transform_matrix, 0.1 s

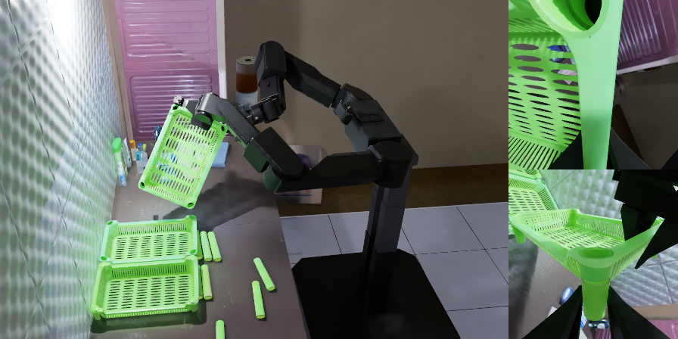R 612 -50 315, 95 10 -28, 30 -43 85, 24. L 684 -56 353, 13 -74 -66, -44 -64 63, 13. Base. Camera 727 1523 1223, -11 -82 -56, -99 14 0
right matrix: 0.034 0.297 0.954 0.612 0.896 -0.432 0.103 -0.050 0.443 0.851 -0.281 0.315; gripper: 0.024
left matrix: 0.887 -0.442 0.134 0.684 -0.205 -0.637 -0.743 -0.056 0.414 0.632 -0.656 0.353; gripper: 0.013
base: 0.000 0.000 0.000

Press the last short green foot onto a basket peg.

right matrix: -0.010 0.296 0.955 0.608 0.891 -0.430 0.143 -0.039 0.453 0.853 -0.259 0.324; gripper: 0.000
left matrix: 0.881 -0.458 0.118 0.679 -0.227 -0.629 -0.744 -0.070 0.415 0.629 -0.658 0.349; gripper: 0.000
